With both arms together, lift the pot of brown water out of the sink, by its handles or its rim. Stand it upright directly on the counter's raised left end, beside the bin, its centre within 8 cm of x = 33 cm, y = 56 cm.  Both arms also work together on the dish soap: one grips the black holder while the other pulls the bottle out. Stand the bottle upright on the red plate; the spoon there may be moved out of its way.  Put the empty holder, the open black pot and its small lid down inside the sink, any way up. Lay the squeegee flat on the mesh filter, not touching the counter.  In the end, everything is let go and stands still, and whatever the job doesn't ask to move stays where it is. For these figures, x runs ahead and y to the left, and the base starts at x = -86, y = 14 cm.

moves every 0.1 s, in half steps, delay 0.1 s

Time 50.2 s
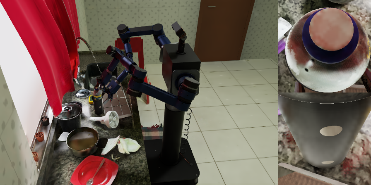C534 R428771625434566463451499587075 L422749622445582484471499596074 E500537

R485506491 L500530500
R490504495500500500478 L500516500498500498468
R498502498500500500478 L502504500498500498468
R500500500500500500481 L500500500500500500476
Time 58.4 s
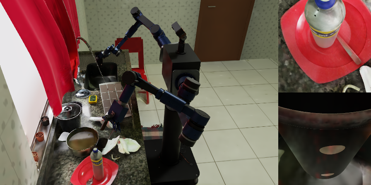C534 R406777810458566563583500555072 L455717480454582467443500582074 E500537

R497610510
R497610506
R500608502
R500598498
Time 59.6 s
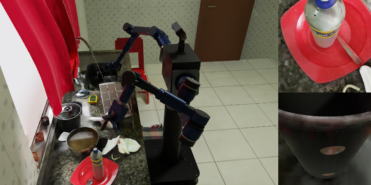C534 R405814812459566563584499554074 L455717480454582467443501582074 E500537

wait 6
R507490489
R514480475
R522454462500496500500
R526430454500490500500
R524406454498482500500
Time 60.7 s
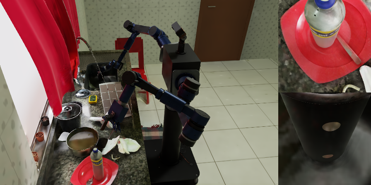C534 R411805805458566562582499557074 L455717480454582467443501582074 E500537

R522390458498478500500
R519382466500478500500
R519388449500474500500
R516404429500472500500
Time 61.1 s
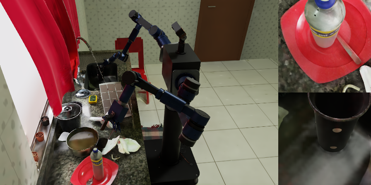C534 R415781794448567552570499572074 L455717480454582467443501582074 E500537

R516420413498470498500
R514440395498468498500
R510452392498470500500
R509468382498468498500
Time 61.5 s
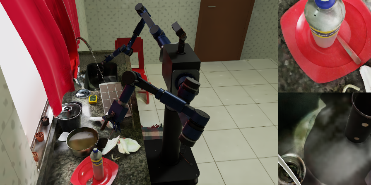C534 R418768771438569537550498586074 L455717480454582467443501582074 E500537

R505478380500470498500
R505484378498470498500
R505488374498468496500
R505488374498470496500
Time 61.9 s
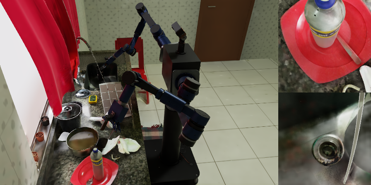C534 R419764749433570524531498595074 L455717480454582467443501582074 E500537

R506486372498470498500
R506486372498468498500
R506488372498468496500
R501488374500468498500
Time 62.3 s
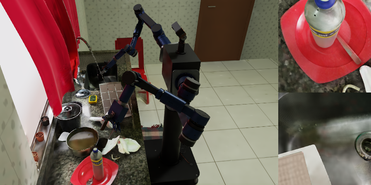C534 R421761718431572505505498600074 L455717481454582467443501582074 E500537

R497488373500468498500
R495492373500466498500
R491492373500466500500
R487494374502466502500
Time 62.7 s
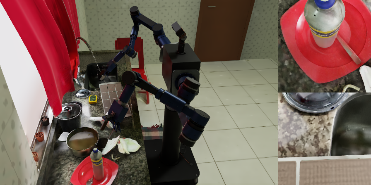C534 R419759690433573488479497598074 L455717481454582467443501582074 E500537

R481496372504464502500
R477498373506464503500
R475498375506464505500
R471502377506462505500
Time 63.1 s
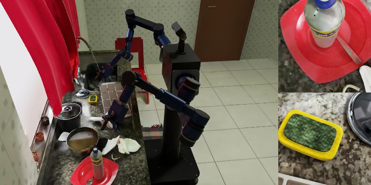C534 R415759667436573474456493590074 L455717481454582467443501582074 E500537

R467504379506462505500
R465504378505462507500
R456504382505464509500
R461504398505468507500
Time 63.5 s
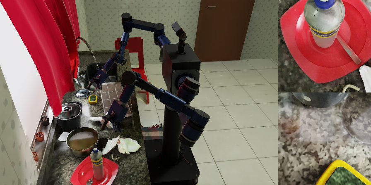C534 R405760637443571458430485570074 L454717481454582467443501582074 E500537

R468504413506472505500
R480502436504480504500
R485500461502490502500
R498502478
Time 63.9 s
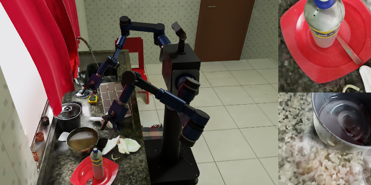C534 R401760624449571452421482558074 L454717481454582467443501582074 E500537

R501500494
hold
hold
R497510492500500500495
R491520487500500500495
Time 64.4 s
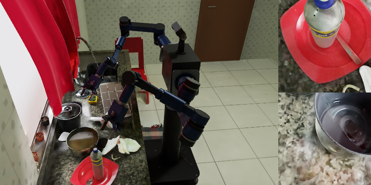C534 R400760622449571452420481557074 L454717481454582467443501582074 E500537

R488530477500498500482
R483540470500498500485
R483546468500500500478
R483548466500500500487
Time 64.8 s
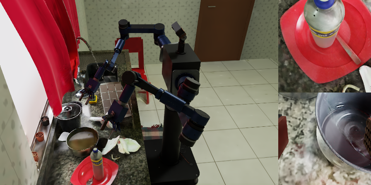C534 R396768616449571451420481557050 L454717481454582467443501582074 E500537

R485544469500500500486
R482538472500500500494
R484532476500500500495
R488528481
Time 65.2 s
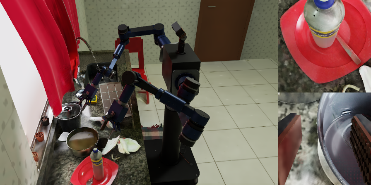C534 R392776610448571451420481557036 L454717481454582467443501582074 E500537

R489522485
R489518487
R495512491500500500466
R500504496500500500466
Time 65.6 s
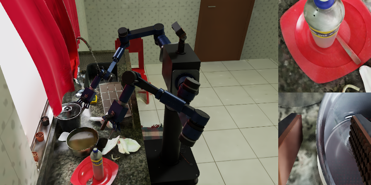C534 R389780608449571451420481557028 L454717481454582467443501582074 E500537

R500500500500500500479
R500500500500500500494
R500500500500500500494
R500500500500500500494
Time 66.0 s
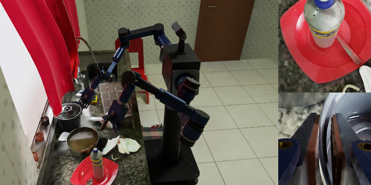C534 R389780608449571451420481557008 L454717481454582467443501582074 E500537

R502488502
R504474504
R503458506
R503446508
R503456506
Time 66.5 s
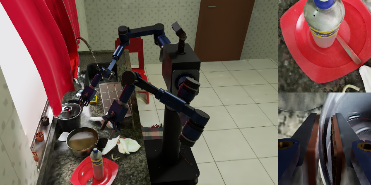C534 R391773609449571451420481557008 L454717481454582467443501582074 E500537

R502470504
R500486502
hold
hold
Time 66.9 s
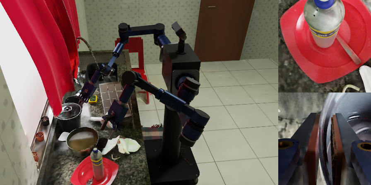C534 R391769610449571451420481557008 L454717481454582467443501582074 E500537

hold
R515494509500504500494
R528488519500508500494
R553480537500512500494
R569474554500518500494
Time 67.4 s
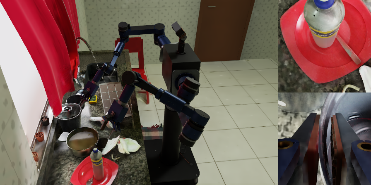C534 R396767613447571454423482561008 L454717481454582467443501582074 E500537

R576474575500524500494
R572474595500530500494
R552482611502532500494
R536492618502534500494
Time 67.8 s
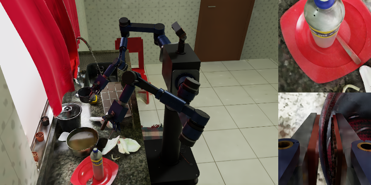C534 R412761634437571468440481578008 L454717481454582467443501582074 E500537

R515500622500534500494
R497508628500536500494
R493512626500534500494
R489512627500534500494
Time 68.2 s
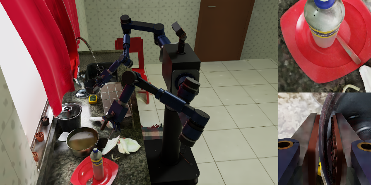C534 R413761661431571486463481591008 L454717481454582467443501582074 E500537

R489512627500534500494
R489510627500534500494
R487512627500534500494
R483512627500532500494
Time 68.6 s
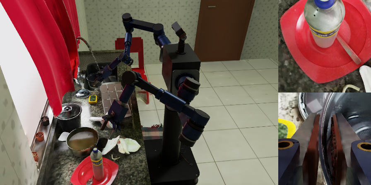C534 R410764689430571505488482598008 L455717481454582467443501582074 E500537

R481512627500532498494
R479512627502530500494
R477514624502528500494
R475514626500528500494
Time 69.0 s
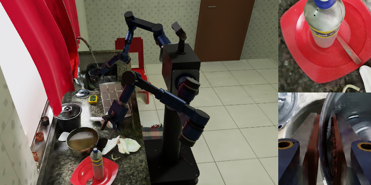C534 R406766712432571519508481598008 L455717481454582467443501582074 E500537

R469512624500526500494
R469514624500526500494
R467514624500524500494
R467516624500524500494
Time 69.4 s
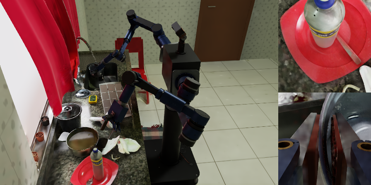C534 R398769742438571533529482594008 L455717481454582467443501582074 E500537

R469532618500524500494
R470546608502520500494
R476570588502516500494
R482592563500512498494
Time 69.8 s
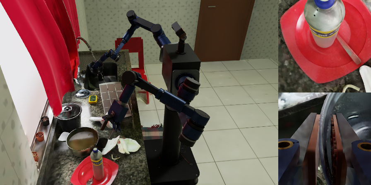C534 R392779766443571543544482588008 L455717481454582467443501582074 E500537

R489604537500508498494
R494610518
R499612506
R502614496
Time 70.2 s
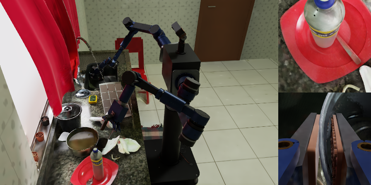C534 R390799771445571545547482587008 L455717481454582467443501582074 E500537

R502598498
R502586498
R500560498
R502538502
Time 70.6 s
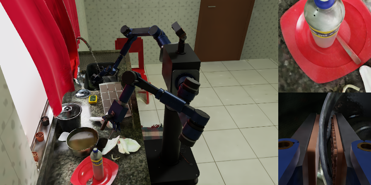C534 R390820771446571545546481587007 L455717481454582467443501582074 E500537

R502520498500500500522
R502504502500500500522
R500500500500500500518
hold
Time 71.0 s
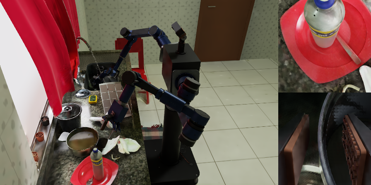C534 R389822771445571545546481587027 L455717481454582467443501582074 E500537

hold
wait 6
R504482496
R509464493
R515434485496496500500
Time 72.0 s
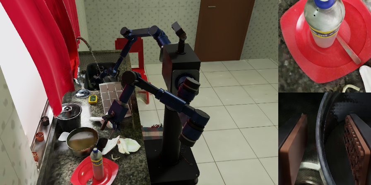C534 R391819770445571545546481587027 L455717481454582467443501582074 E500537

R520410478494492499500
R527394468488484499512
R529386464482480498512
R528386454482480498516
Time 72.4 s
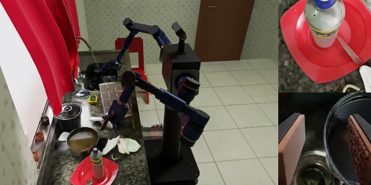C534 R397798762443576531536489593037 L455717481454582467443501582074 E500537

R525388440484478497510
R512410417488480497513
R501428400490482497509
R497448381492484495527
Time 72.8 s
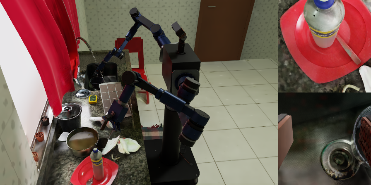C534 R400780748442580516522496597050 L454717481454582467443501582074 E500537

R491460375494486495523
R487470370498486498515
R486476368498488498500
R486478366498486496500
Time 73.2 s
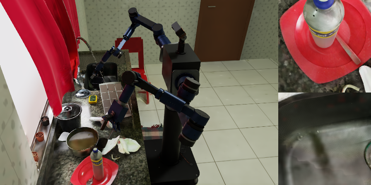C534 R399772721443582508512499599074 L454717481453582467443501582074 E500537

R486478366498486496500
R488480381498488496500
R491484395500490496500
R495490421500492498500
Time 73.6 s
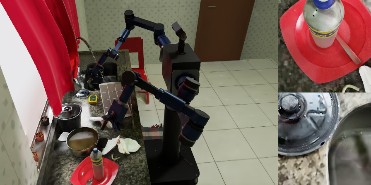C534 R395767693446584502503499600074 L454717481453582467443501582074 E500537

R496492449
R498496478
R499500492
hold
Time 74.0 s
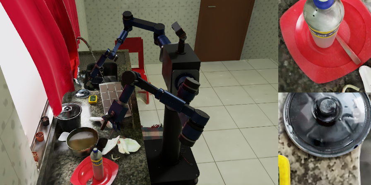C534 R395766686446584501500499600074 L454717481453582467443501582074 E500537

hold
hold
R492512501500500500493
R484524501500500500493
R474540502500500500481
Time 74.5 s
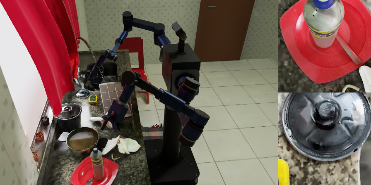C534 R393768686446584501501499600069 L454717481453582467443501582074 E500537

R464554501500498500485
R466556501500500498480
R468556501500500498489
R472548502500500500490
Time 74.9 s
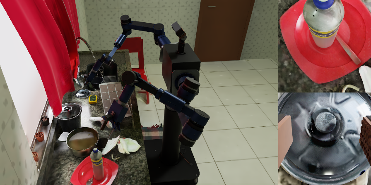C534 R385779686446584500500500600042 L454717481453582467443501582074 E500537

R482540500
R486530501
R490526499
R494514499500500500470
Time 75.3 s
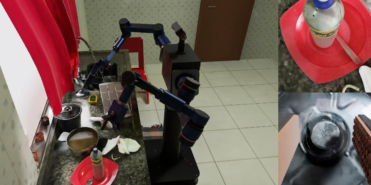C534 R381786686446584501501500600039 L454717481453582467443501582074 E500537

R500504500500500500470
R500500500500500500481
R500500500500500500489
R500502500500500500489
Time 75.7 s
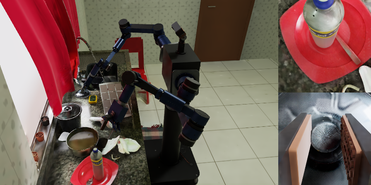C534 R381787686446584501500500600021 L454717481453582467443501582074 E500537

R500500500500500500489
R506482503
R510464501
R510460501
R510462501
R504480500
